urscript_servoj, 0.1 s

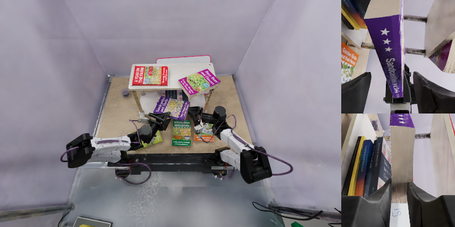R joints 15 59 21 32 -62 -90, 255 -101 225, 23 97 -7, 12 4 99, 20. L joints -65 63 20 37 -37 -97, 216 17 220, 88 -46 -10, 12 1 99, 64. Camera -176 -3 952, 49 1 -87, 0 -100 -1
servoj([0.2655, 1.0288, 0.3610, 0.5614, -1.0816, -1.5652]) # right
rq_move(198) # right
servoj([-1.1416, 1.0951, 0.3545, 0.6427, -0.6527, -1.6877]) # left
rq_move(69) # left

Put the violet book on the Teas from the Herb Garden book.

rq_move(255) # right
servoj([-1.0722, 1.1398, 0.3501, 0.7355, -0.5323, -1.6743]) # left
rq_move(65) # left
